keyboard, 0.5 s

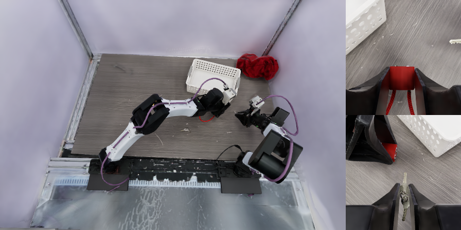R 353 813 452, -58 33 75, 79 -1 61, 15. L 281 852 504, 75 54 40, 48 -3 -87, 34. Camera 909, 2 88 48, 100 -2 0

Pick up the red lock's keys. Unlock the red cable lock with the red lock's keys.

R> d52 r3 w7 k2 e9 l1 x6 L> d36 f23 w12 i1 q4 x7
